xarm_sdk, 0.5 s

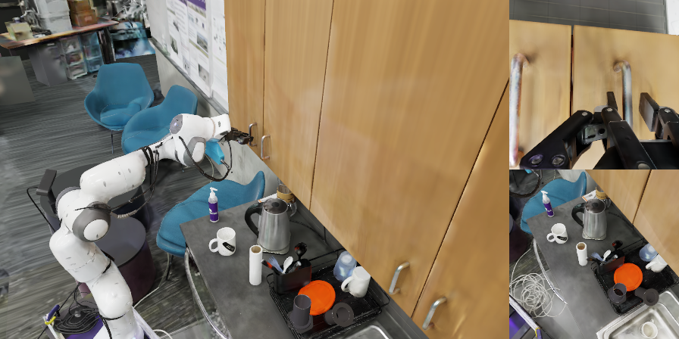R 668 -41 602, 87 -14 -47, 16 99 1, 31. Camera -252 -939 1341, 60 56 -57, 68 -73 0
arm.set_servo_cartesian([667.9, -40.9, 602.3, 178.7, 62.1, 169.6])
arm.set_gripper_position(296)

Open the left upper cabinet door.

arm.set_servo_cartesian([679.3, -42.0, 605.7, 180.5, 61.9, 171.7])
arm.set_gripper_position(0)
